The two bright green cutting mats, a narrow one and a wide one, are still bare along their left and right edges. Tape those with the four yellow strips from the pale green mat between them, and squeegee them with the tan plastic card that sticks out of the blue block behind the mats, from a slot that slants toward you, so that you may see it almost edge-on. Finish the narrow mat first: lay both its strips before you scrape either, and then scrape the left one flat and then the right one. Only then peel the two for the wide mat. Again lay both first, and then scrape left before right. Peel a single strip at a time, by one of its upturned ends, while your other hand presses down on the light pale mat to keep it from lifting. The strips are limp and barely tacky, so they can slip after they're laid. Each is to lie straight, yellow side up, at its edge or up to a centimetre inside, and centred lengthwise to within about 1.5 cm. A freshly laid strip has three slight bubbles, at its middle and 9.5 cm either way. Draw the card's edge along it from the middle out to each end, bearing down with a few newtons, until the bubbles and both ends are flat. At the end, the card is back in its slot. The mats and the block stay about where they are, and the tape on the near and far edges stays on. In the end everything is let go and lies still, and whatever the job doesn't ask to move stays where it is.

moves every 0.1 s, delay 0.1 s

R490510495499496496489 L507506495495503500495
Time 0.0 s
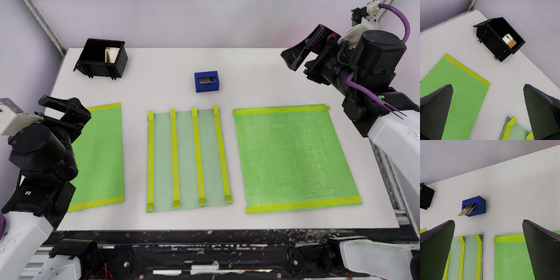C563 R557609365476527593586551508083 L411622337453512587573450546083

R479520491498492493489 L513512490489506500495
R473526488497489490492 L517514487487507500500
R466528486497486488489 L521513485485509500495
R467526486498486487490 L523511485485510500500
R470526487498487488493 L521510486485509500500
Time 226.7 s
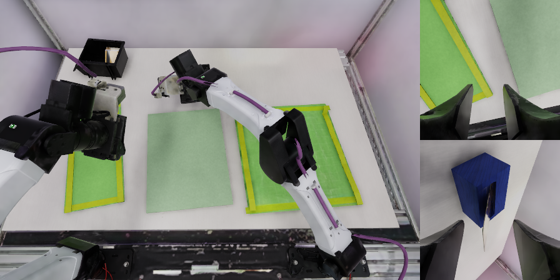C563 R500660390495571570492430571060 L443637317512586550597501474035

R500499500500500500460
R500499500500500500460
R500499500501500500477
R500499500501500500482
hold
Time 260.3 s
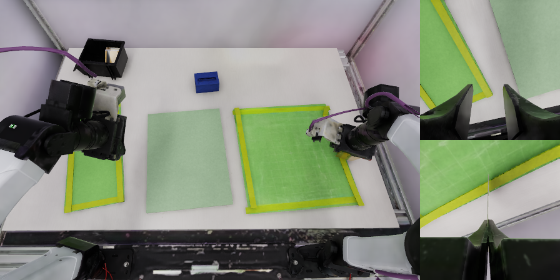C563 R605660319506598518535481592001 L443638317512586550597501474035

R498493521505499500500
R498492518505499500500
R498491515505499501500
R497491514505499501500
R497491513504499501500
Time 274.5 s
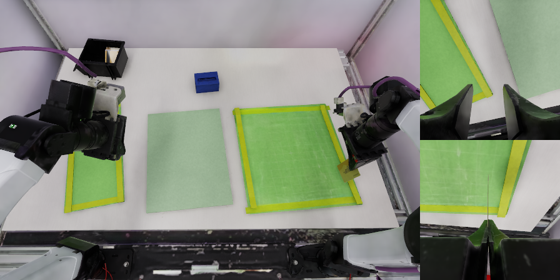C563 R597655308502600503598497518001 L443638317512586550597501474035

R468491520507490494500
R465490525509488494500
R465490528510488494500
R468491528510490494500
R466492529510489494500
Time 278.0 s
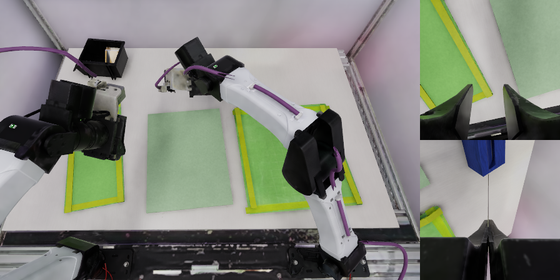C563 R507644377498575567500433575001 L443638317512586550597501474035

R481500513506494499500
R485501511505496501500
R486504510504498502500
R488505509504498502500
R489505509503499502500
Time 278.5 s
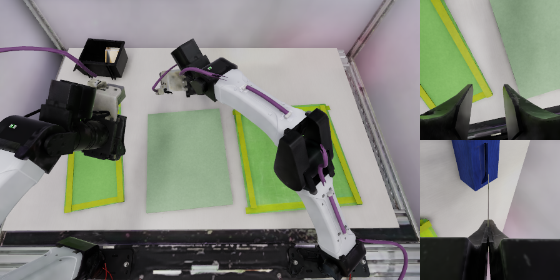C563 R504647382497573568492432573001 L443638317512586550597501474035

R490504509503499503500
R491503509503499503500
R492504509503499503500
R492501508503499503500
R491499507504500503500
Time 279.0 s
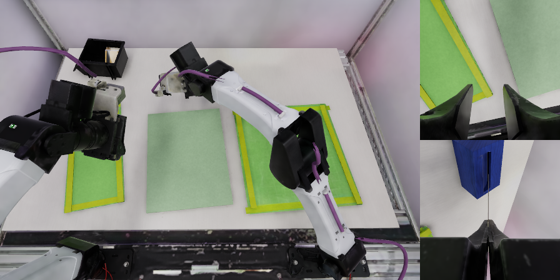C563 R503650383497573568491432573001 L443638317512586550597501474035

R491497505503500504500
R492496505503500504500
R493495505503500504500
R493496504503500503500
R494498503503500503500
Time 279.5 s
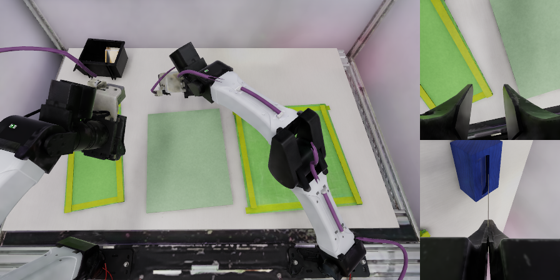C563 R502650384496572569492431572001 L443638317512586550597501474035

R496499502
R498500501
R500502499
R501503498
R501504497
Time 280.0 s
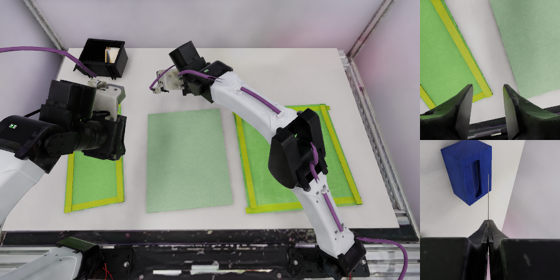C563 R501649386494570572494428569001 L443638317512586550597501474035

R502504497
R502504497
R501502498
hold
R500497499
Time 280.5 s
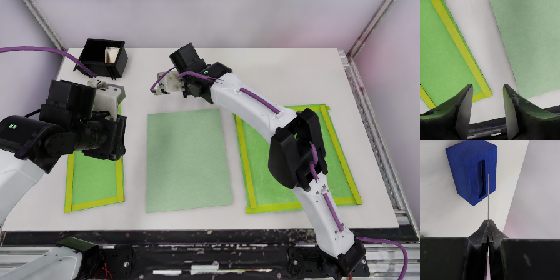C563 R501650385495571571493429570001 L443638317512586550597501474035

R500497499
R500498499
R500498499
R500497499
R500498499
R500497500
R500498500
R500498499
R500497499
R499503499
R499508499
R498512500
R497508501
R495504505
R495504507
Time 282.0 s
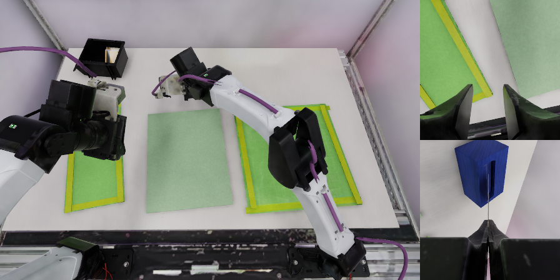C563 R502654384496572569492431572001 L443638317512586550597501475035

R496507508
R496510509
R496511510
R497512509
R497511508
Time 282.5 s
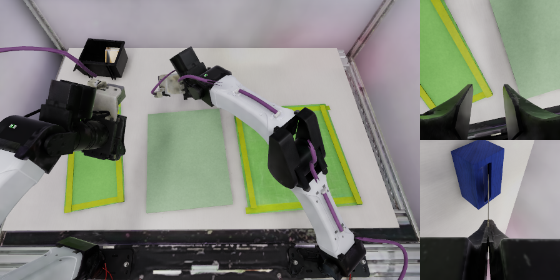C563 R501654385495571570493430571001 L443638317512586550597501475035

R497508508
R497505508
R497505508
R497505507
R498503505
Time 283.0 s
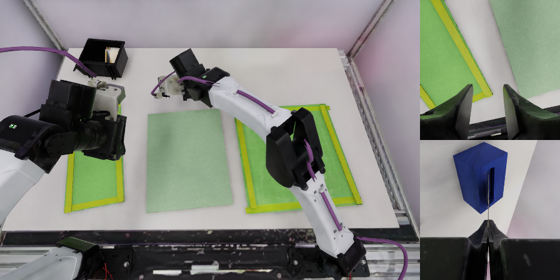C563 R501655386495571570493430571001 L443638317512586550597501475035

R499500502
R499500501
hold
R500502503
R500504505
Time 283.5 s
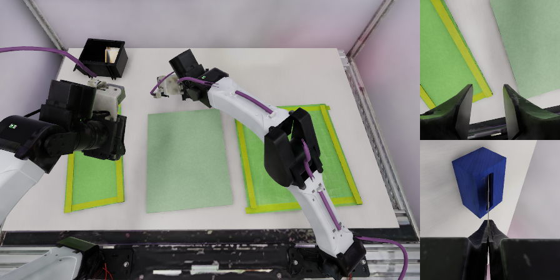C563 R500656387494570571494429570001 L443638317512586550597501475035

R501506507
R501507508
R500508508
R500507506
R500503504
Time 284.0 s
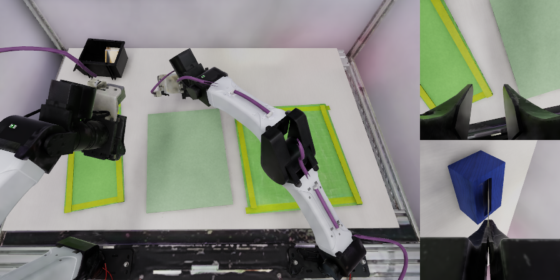C563 R500658390495570571494429570001 L443638317512586550597501475035

R500499501
R500498501
hold
hold
hold
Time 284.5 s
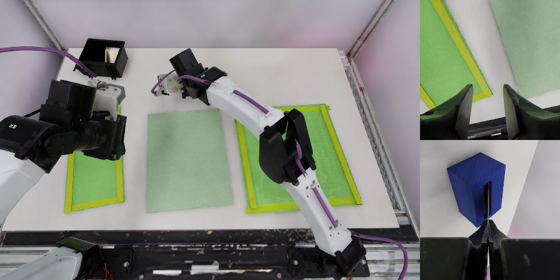C563 R500659391495570571494429570001 L443638317512586550597501475035

hold
hold
hold
R501499500499500500536
R501499500500500500536
R501500500500501500529
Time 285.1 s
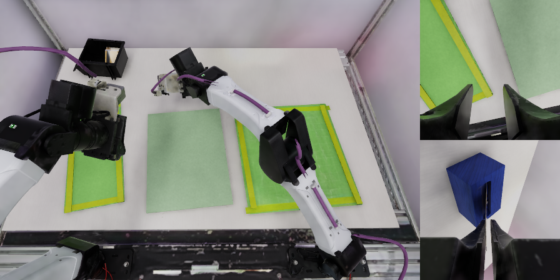C563 R499658391494570571493429570020 L443638317512586550597501475035

R502504498
R502504498
R503504498
R503504498
R503495489
R502487480
R502476472
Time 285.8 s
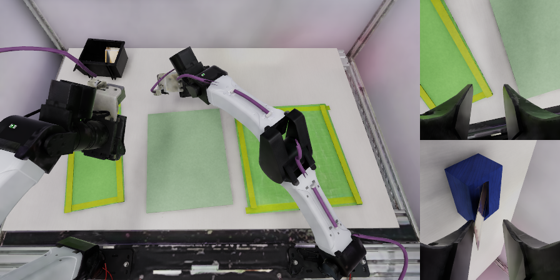C563 R500660390495571570493430571035 L443638317512586550597501475035

R500455470
R495430470505501504500
R494422469505501504500
R496420469504501503500
R499422470503501502500
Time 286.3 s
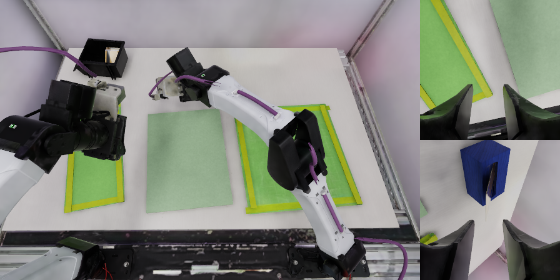C563 R500650381496573568491431572035 L443638317512586550597501475035

R501419471503501502500
R503434477503502502500
R504432474503502502500
R505450479
R504462483
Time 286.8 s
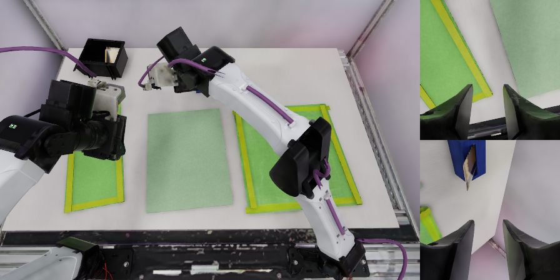C563 R499631375495572570492430571035 L443638317512586550597501475035

R503478487
R504486490
R502484492
R501483493502501502500
R500483494503501502500
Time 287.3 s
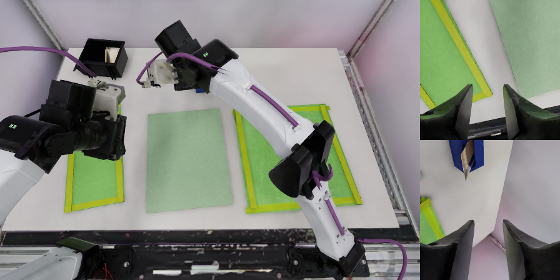C563 R500628372496573569492431572035 L443638317512586550597501475035

R499482495503500502500
R500483498503500502500
R500488499
R501495501
R501502501
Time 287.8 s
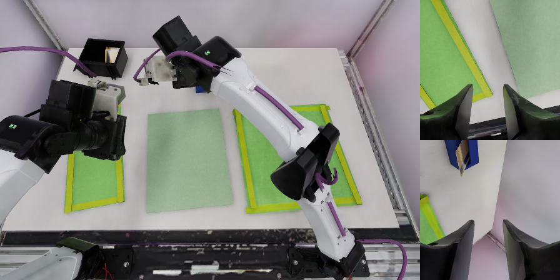C563 R500623371495571571493429570035 L443638317512586550597501475035

R501504501
R500504501
R500504501
R500504501
R500504502
R500504502
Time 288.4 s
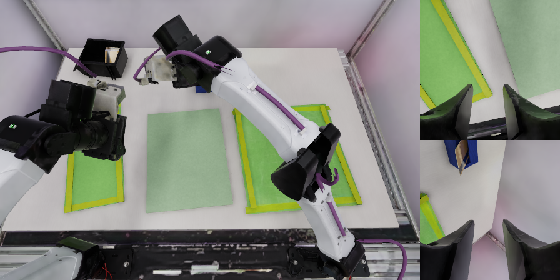C563 R500622371495571571493429570035 L443638317512586550597501475035

R500504502
R500504502
R500504502
R500504502
R499504501
R499503501
R499503501
R499503501
R499503501
R498503501
R499503501
R499503501
R499503501
R499503501
R499503501
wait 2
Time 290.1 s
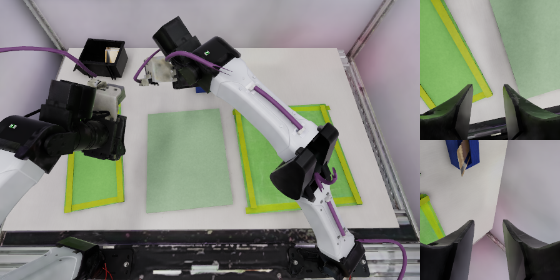C563 R500623371496571570493430571035 L443638317512586550597501475035

done
